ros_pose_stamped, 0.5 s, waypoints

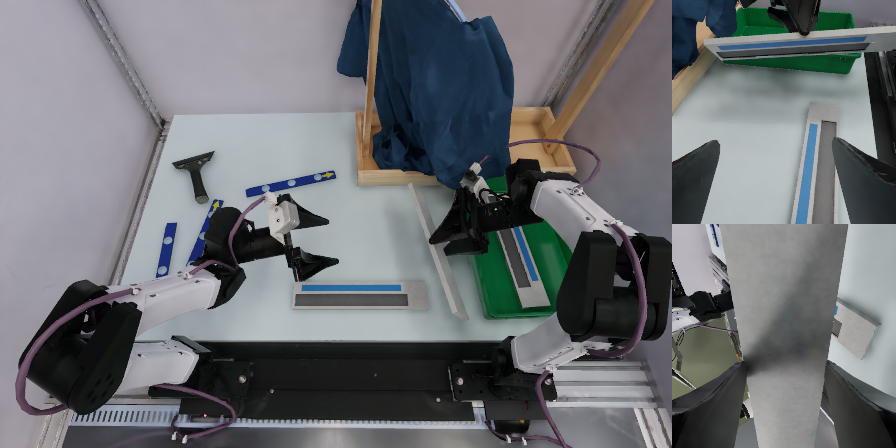R 250 -190 148, 10 82 -56, 2 -56 -82, 63. L 235 44 189, 22 -97 -1, -97 -22 1, 87. Camera -126 11 858, 51 2 -86, 1 -100 -2
right_pose: {position: {x: 0.2497, y: -0.1896, z: 0.1484}, orientation: {x: -0.883, y: 0.014, z: -0.051, w: 0.466}}
right_gripper: {position: 0.0634}
left_pose: {position: {x: 0.2349, y: 0.0440, z: 0.1894}, orientation: {x: 0.558, y: -0.442, z: 0.548, w: 0.439}}
left_gripper: {position: 0.0871}

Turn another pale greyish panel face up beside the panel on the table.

right_pose: {position: {x: 0.2552, y: -0.1071, z: 0.1794}, orientation: {x: -0.782, y: 0.025, z: -0.040, w: 0.622}}
right_gripper: {position: 0.0222}
left_pose: {position: {x: 0.2348, y: 0.0439, z: 0.1894}, orientation: {x: 0.558, y: -0.442, z: 0.548, w: 0.439}}
left_gripper: {position: 0.0880}
